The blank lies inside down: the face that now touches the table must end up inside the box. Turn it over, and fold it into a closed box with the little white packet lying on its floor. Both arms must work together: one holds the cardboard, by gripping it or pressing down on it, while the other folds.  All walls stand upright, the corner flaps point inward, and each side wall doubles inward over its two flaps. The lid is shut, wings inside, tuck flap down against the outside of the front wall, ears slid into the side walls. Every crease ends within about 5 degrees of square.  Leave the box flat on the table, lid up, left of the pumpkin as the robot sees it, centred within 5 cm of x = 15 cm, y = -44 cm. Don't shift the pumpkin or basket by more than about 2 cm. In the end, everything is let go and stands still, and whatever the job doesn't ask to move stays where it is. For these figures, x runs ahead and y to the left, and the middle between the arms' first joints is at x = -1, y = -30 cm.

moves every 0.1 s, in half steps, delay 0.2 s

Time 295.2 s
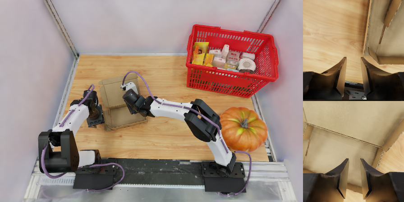C560 R469723370461571559585502553026 L427727345491597523596502528031

R508588478494494487500 L507476557527504493500
R509586478494494487500 L506476555528504495500
R511584477492494488500 L505476551526502495500
R513586477491494486500 L502478544523500499500
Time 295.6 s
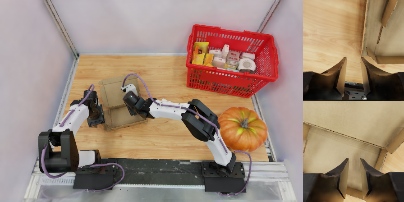C560 R469727370461570559585502553026 L428727347494597525596499527031

R515588476490494484500 L499484534515500499500
R515584476491494486500 L497490522509500501500
R515578476491494486500 L498494513
R513570477492494488500 L498496507
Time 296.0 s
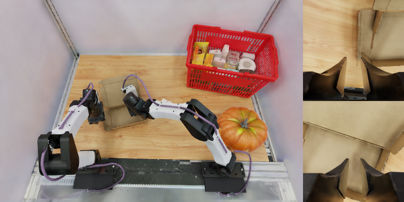C560 R469729370461571559585502553026 L428725351496594533597496526031

R513568477494494487500 L497498503
R513568477494494487500
R513568477494494487500
R514562478492496488500 L499504496
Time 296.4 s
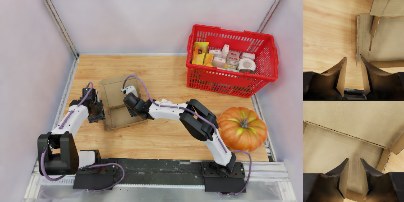C560 R469730370461571559584502554026 L428724353495594535597495525031

R508542485495496491500 L498504494
R508528491494498494500 L498504494
R507528489494498496500 L501502496
R507528489494500496500 L501502496
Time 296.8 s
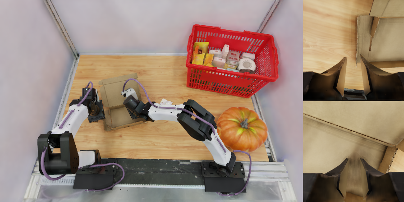C560 R470734368462572558584500555026 L428724353495594535597495525031

R508526491494500496500 L501502496
R509526490494500494500 L501502496
R509526490494500494500 L501502496
R509526490494500494500 L501502496
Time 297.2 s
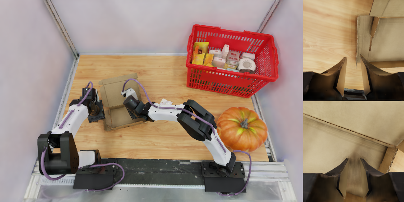C560 R470734369462572558584499555026 L428724352495594534597495525031

R509526490494500494500 L501502496
R509526490494500494500 L501502496
R509526490494500494500 L501502496
R509526490494500494500
R509526490494500494500
R509526490494500494500
R509526490494500494500
R509526490494500494500 L504496486501496502485
R509526490494500494500 L506492475501492504485
R509526490494500494500 L514488459504490507474
R509526490494500494500 L520490447505486509484
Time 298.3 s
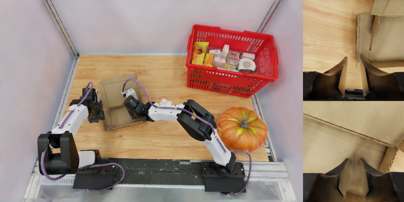C560 R470734369462572558584499555026 L428723352495594534596496526017

R509526490494500494500 L539500447507494508491
R509526490494500494500 L552510453509500508500
R509526490494500494500 L542530469506502504500
R509526490494500494500 L526546483505498503500
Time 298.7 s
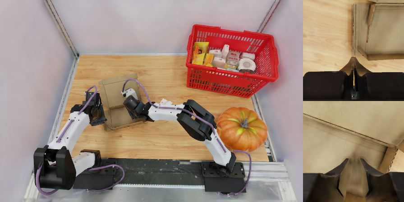C560 R470734369462572558584499555026 L434721346493592540597497524000

R509526490494500494500 L505558490501494504500
R509526490494500494500 L499564496501496504500
R509526490494500494500 L496548514501494504500
R509526490494500494500 L494530534505492503500
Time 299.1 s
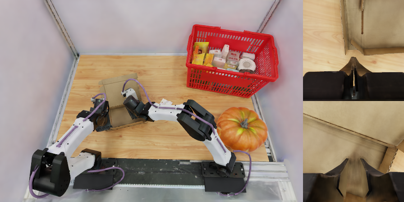C560 R470734369462572558584499555026 L437729341492593537598499522000

R509526490494500494500 L498512549507492502500
R509526490494500494500 L502502556509492501500
R509526490494500494500 L507494559511494501500
R509526490494500494500 L512486561513496500500
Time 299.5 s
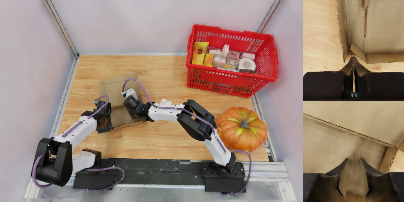C560 R470734369462572558584499555026 L437734342491594532598502522000

R509526490494500494500 L507488540509496501500
R509526490494500494500 L502492518503498503500
R509526490494500494500 L495480504501500502500
R509526490494500494500 L495468497497502499500
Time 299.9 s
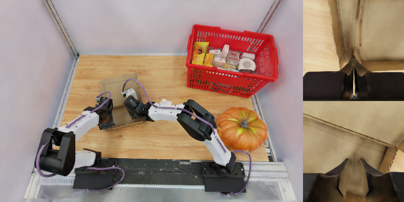C560 R470734369462572558584499555026 L439734346491594533598501522000

R509526490494500494500 L493440517506504494500
R509526490494500494500 L493416536514508487500
R509526490494500494500 L481426544516506486514
R509526490494500494500 L477446539511504490514
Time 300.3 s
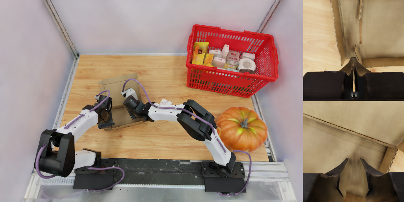C560 R470734369462572558584499555026 L438728348493594534598500522000

R509526490494500494500 L477474525506504492514
R509526490494500494500 L482484517503504495500
R509526490494500494500 L485486518504504494500
R509526490494500494500 L493486517505504496500
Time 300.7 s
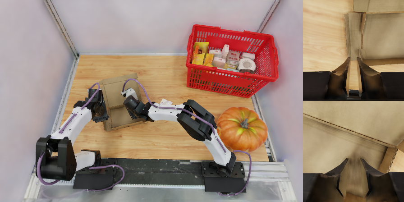C560 R470734369462572558584499555026 L433722352496592538597495523014

R509526490494500494500 L493490517503502497514
R509526490494500494500 L492496515503500497514
R509526490494500494500 L488498515503498495511
R509526490494500494500 L486498513
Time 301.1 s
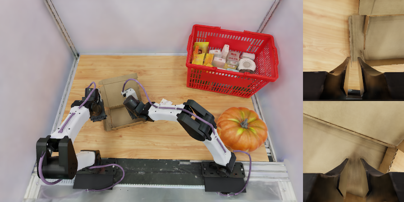C560 R470734369462572558584499555026 L431722353497592538597494523027

R509526490494500494500 L488498515503498497500
R509526490494500494500 L494496515
R509526490494500494500 L499494517
R509526490494500494500 L501492516506502498500
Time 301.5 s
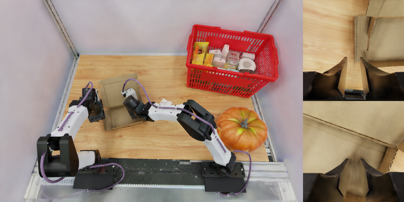C560 R470734369462572558584499555026 L429723353497593536596494526028

R509526490494500494500 L502490518508502497500
R509526490494500494500 L501490516508502497500
R509526490494500494500 L501490516508502497500
R509526490494500494500 L499490517508502497500
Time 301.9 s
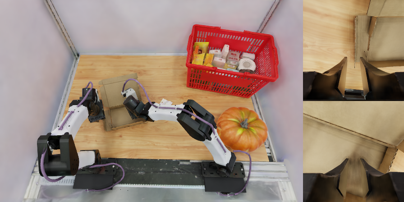C560 R470734369462572558584499555026 L429723353497593536597493525028

R509526490494500494500 L501492516506502500500
R509526490494500494500 L500494513
R509526490494500494500 L502498506
R509526490494500494500
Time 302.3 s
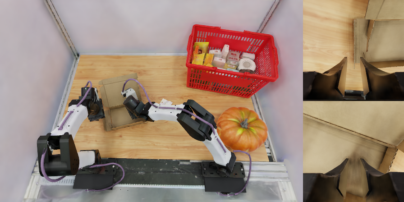C560 R470734369462572558584499555026 L429722355498592539597492525028

R509526490494500494500
R509526490494500494500
R509526490494500494500
R509526490494500494500
R509526490494500494500
R509526490494500494500
R509526490494500494500
R509526490494500494500 L506502481500496506500
R509526490494500494500 L514502461501492515500
R509526490494500494500 L525514460503496514500
R509526490494500494500 L525526462503498514500
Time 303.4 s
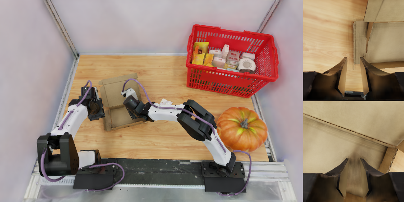C560 R470734369462572558584499555026 L430721355497592540597493524028

R509526490494500494500 L509544470497494509500
R509526490494500494500 L497550480496492508500
R509526490494500494500 L494546487497492505500
R509526490494500494500 L493536492499492503500
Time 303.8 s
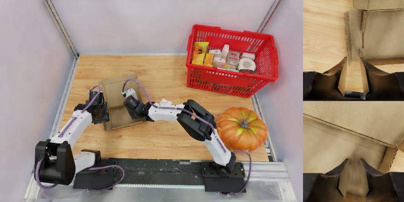C560 R470734369462572558584499555026 L434725351493591541598498521028

R509526490494500494500 L495530491499494503500
R509526490494500494500 L496526489497494503500
R509526490494500494500 L494528483495496504500
R509526490494500494500 L495530479493496504500
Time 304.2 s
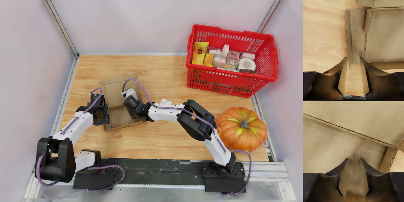C560 R470734369462572558583499555026 L434728351493591541597498523028

R509526490494500494500 L494532477492496503500
R509526490494500494500 L495530479492496503500
R509526490494500494500 L496524482494496502500
R509526490494500494500 L497518484497496503500
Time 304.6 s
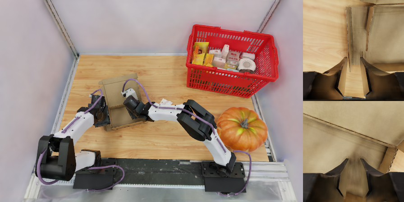C560 R470734369462572558583499555026 L433731349492592539597499523028

R509526490494500494500 L497514486
R509526490494500494500 L497512484
R509526490494500494500 L495512485
R509526490494500494500 L495512485
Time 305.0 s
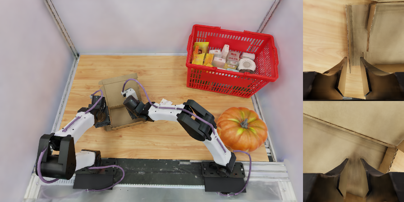C560 R470734369462572558583499555026 L433732349492592538597499523028

R509526490494500494500 L496510487
R509526490494500494500 L498504494
R509526490494500494500
R509526490494500494500
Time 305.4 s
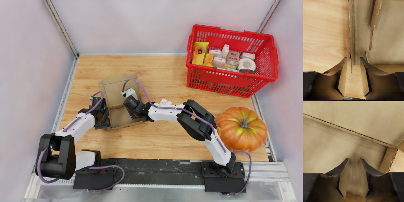C560 R470734369462572558583499555026 L433733347490593536597501524028

R509526490494500494500
R509526490494500494500
R509526490494500494500
R509526490494500494500
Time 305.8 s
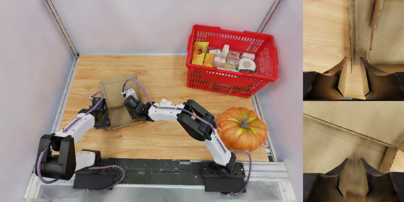C560 R470734369462572558583499555026 L433733347490592537597501525028

R509526490494500494500 L500500500500500500518
R509526490494500494500 L502500499500500500518
R509526490494500494500 L500500500500500500514
R509526490494500494500
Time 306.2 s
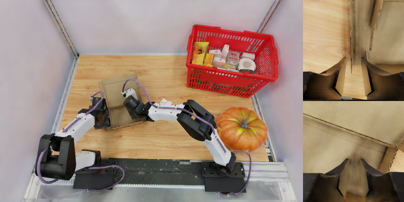C560 R470734369462572558583499555026 L433733347490592537597501525045

R509526490494500494500
R509526490494500494500
R509526490494500494500
R509526490494500494500
R509526490494500494500
R509526490494500494500
R509526490494500494500
R509526490494500494500
R509526490494500494500
R509526490494500494500
R509526490494500494500
R509526490494500494500
R509526490494500494500
R509526490494500494500
R509526490494500494500
R509526490494500494500
R509526490494500494500 L500500500500500500512
R509526490494500494500 L500500500500500500512
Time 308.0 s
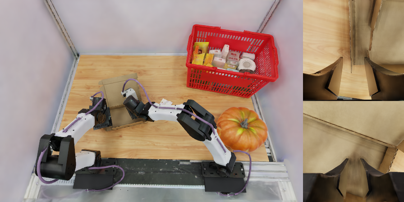C560 R470734369462572558583499555026 L433733347490592537597501525046

R509526490494500494500 L500500500500500500509
R509526490494500494500
R509526490494500494500
R509526490494500494500
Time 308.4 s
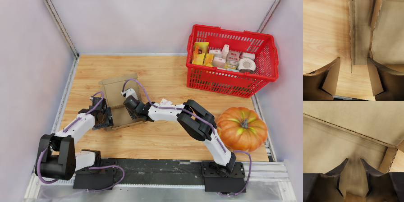C560 R470734369462572558583499555026 L433733347490592537597501525057

R509526490494500494500
R509526490494500494500
R509526490494500494500
R509526490494500494500
R509526490494500494500
R509526490494500494500
R509526490494500494500
R509526490494500494500
R509526490494500494500
R509526490494500494500
R509526490494500494500
R509526490494500494500
R509526490494500494500
R509526490494500494500 L501496510511504501477
R509526490494500494500 L501492521520506502477
R509526490494500494500 L495492542518506502479
R509526490494500494500 L489492556511504502495
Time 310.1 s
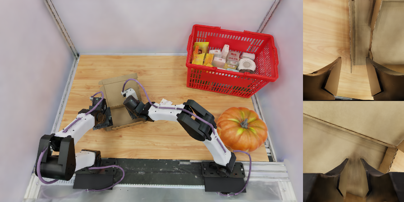C560 R470734369462572558583499555026 L433733348490591540597500525036

R509526490494500494500 L485496562506504504500
R509526490494500494500 L484492565
R509526490494500494500 L488484565507502502500
R509526490494500494500 L491482560506502500500
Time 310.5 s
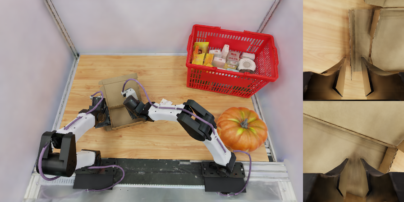C560 R470734369462572558583499555026 L431735352489591541597501524032

R509526490494500494500 L494486551506504500500
R509526490494500494500 L493488542
R509526490494500494500 L498490537504504499500
R509526490494500494500 L498488537
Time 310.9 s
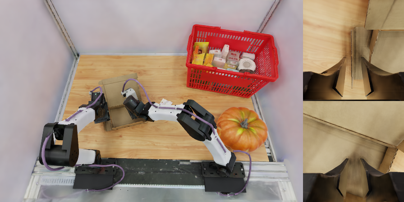C560 R470734369462572558583499555026 L430734358488590542597501525032

R509526490494500494500 L499488540
R509526490494500494500 L498488537
R509526490494500494500 L500488532
R509526490494500494500 L502488525504504499500
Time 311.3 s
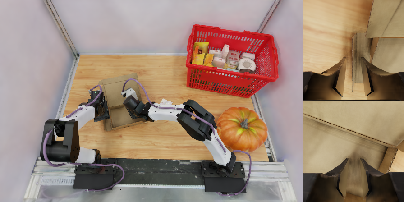C560 R470734369462572558583499555026 L429734360487590542597502526032

R509526490494500494500 L503488522504504499519
R509526490494500494500 L505488521503504497519
R509526490494500494500 L505490521503504497515
R509526490494500494500 L504490518
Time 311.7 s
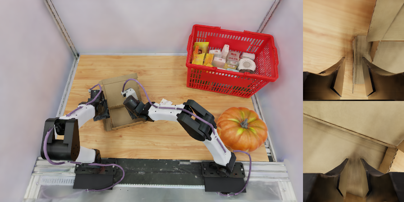C560 R470734369462572558583499555026 L429734361487590542597502526049

R509526490494500494500 L503496508
R509526490494500494500
R509526490494500494500
R509526490494500494500
